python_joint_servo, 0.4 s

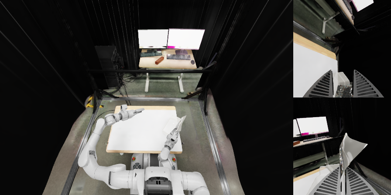R joints -102 2 -26 -127 -2 -8 -53, 479 -232 154, 85 -49 -17, -52 -84 -15, 9. L joints 47 67 11 -107 -152 44 34, 588 126 315, 55 -71 -44, -5 -55 83, 45. Camera -86 36 1322, 64 4 -77, 3 -100 -3
right.servo_j([-1.781, 0.040, -0.461, -2.224, -0.038, -0.139, -0.918])
right.gripper.move(0.009)
left.servo_j([0.823, 1.168, 0.197, -1.870, -2.653, 0.768, 0.590])
left.gripper.move(0.045)

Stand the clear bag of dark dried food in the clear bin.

right.servo_j([-1.771, 0.045, -0.465, -2.201, -0.051, -0.138, -0.932])
right.gripper.move(0.000)
left.gripper.move(0.046)
